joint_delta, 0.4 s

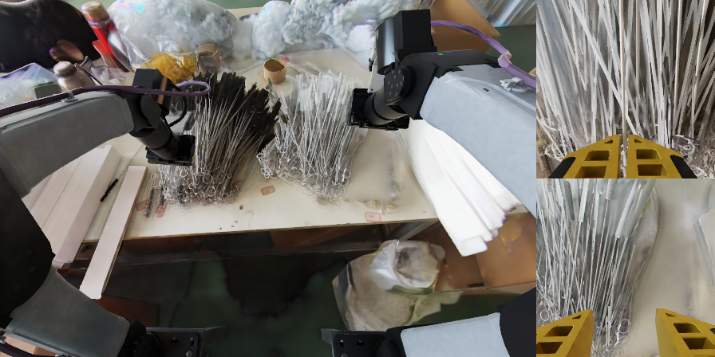R joints 5 96 80 -40 8 10, 434 -216 188, 57 -9 -81, -14 -99 1, 39. L joints -4 107 78 -47 0 1, 397 205 88, 25 -2 -97, -7 -100 0, 1. Camera 62 -23 570, 50 4 -87, 1 -100 -4

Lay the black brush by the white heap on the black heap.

R500500500500500500501 L507496488538494499499
